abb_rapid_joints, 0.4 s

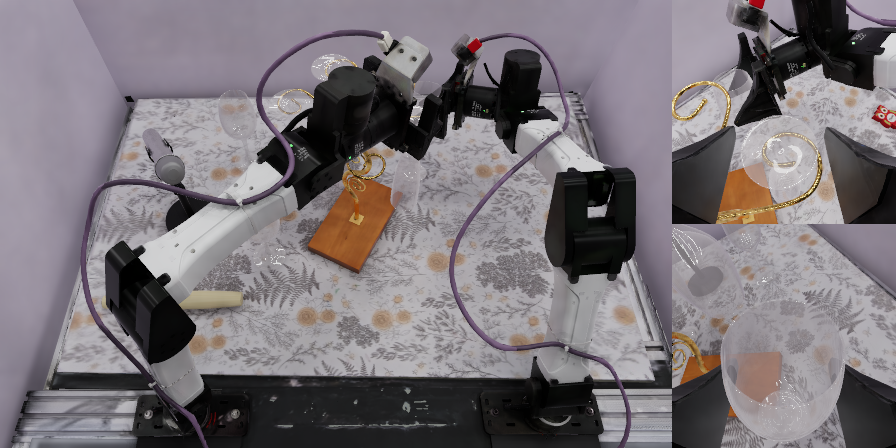R joints 4 121 95 7 -62 0, 524 -119 209, 37 91 -16, 88 -40 -27, 75. L joints -46 100 101 -12 0 -1, 376 -85 364, 69 -70 -18, -71 -70 1, 75. Camera -169 26 934, 52 2 -86, 0 -100 -3
T_ROB_R: MoveAbsJ [3.9,121.1,95.1,7.3,-62.5,-0.3], vmax, fine, tool0;
T_ROB_R: g_MoveTo 75.2;
T_ROB_L: MoveAbsJ [-46.1,100.1,100.9,-11.8,-0.4,-0.6], vmax, fine, tool0;
T_ROB_L: g_MoveTo 74.8;

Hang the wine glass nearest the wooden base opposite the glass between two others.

T_ROB_R: MoveAbsJ [-3.8,107.0,91.3,-0.5,-66.3,16.6], vmax, fine, tool0;
T_ROB_R: g_MoveTo 60.9;
T_ROB_L: MoveAbsJ [-43.8,101.1,114.1,-27.0,0.6,-10.9], vmax, fine, tool0;
T_ROB_L: g_MoveTo 89.8;
